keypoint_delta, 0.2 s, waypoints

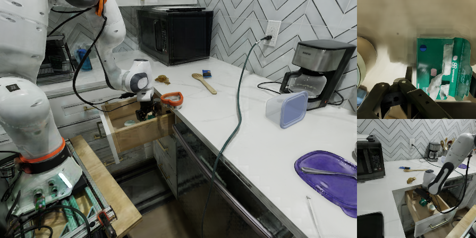R -175 580 835, 0 100 0, 67 0 74, 69. Camera 404, -1 56 83, 100 1 0

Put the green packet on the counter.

R496511499496501496503501502
